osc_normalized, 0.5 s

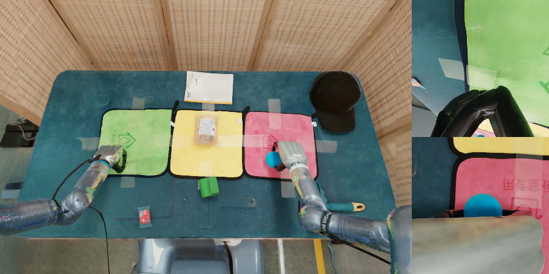R 463 -276 48, -2 38 -93, 100 1 -2, 53, tips -14 94 117, -26 139 138, -35 86 99, -46 84 79, -64 80 72. L 436 284 26, -18 -52 -84, 97 4 -24, 0, tips 21 99 98, 48 110 123, 46 83 83, 56 81 65, 70 83 52. Camera 219 -15 846, 38 0 -92, 2 -100 1

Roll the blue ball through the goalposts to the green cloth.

[0.003, 0.071, -0.040, -0.004, 0.006, 0.022, 0.34, 0.000, 0.000, 0.000, 0.000, 0.000, 0.000, 0.000, 0.000, 0.000, 0.000, 0.000, 0.000, 0.000, 0.000, 0.000, 0.000, 0.000, 0.000, 0.000, 0.000, 0.000, 1.00, 0.000, 0.000, 0.000, 0.000, 0.000, 0.000, 0.000, 0.000, 0.000, 0.000, 0.000, 0.000, 0.000, 0.000, 0.000]
